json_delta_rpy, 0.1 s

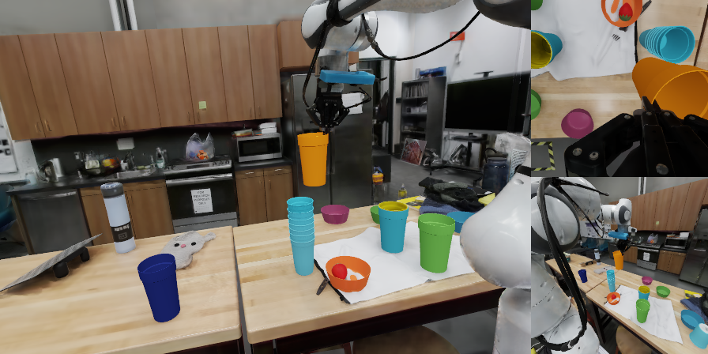R 515 70 396, 2 10 -99, 7 99 11, 3. Camera -215 454 491, 94 -24 -24, -27 -96 -9

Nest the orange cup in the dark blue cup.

{"arm": {"position": {"x": -1.6, "y": 12.9, "z": 0.6}, "rotation": {"roll": -0.1, "pitch": -0.1, "yaw": 0.2}, "grip": 0.01}}
